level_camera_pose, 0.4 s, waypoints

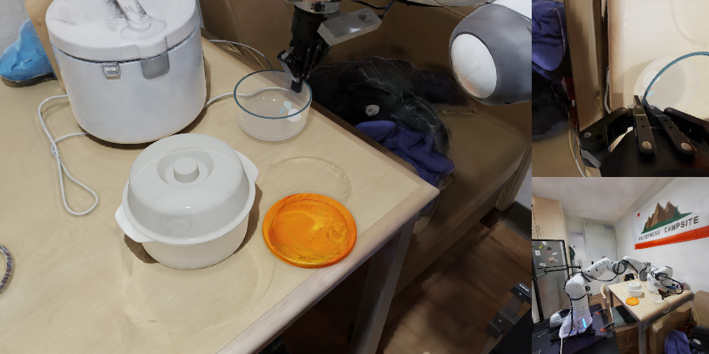R 64 695 927, -14 98 -10, -72 -17 -67, 5. Camera 758, 0 72 70, 100 0 0
R516674482486598490428483433005

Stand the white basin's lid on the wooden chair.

R515676481487598488428482433036
